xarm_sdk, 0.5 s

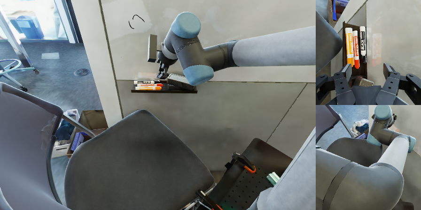R 627 -25 239, 57 -16 -81, 62 -57 55, 60. Camera 129 414 648, 55 -48 -68, -65 -76 0
arm.set_servo_cartesian([626.8, -24.7, 239.1, 145.9, -13.0, 56.2])
arm.set_gripper_position(596)

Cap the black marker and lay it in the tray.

arm.set_servo_cartesian([627.4, -24.3, 245.3, 145.5, -13.4, 56.3])
arm.set_gripper_position(595)
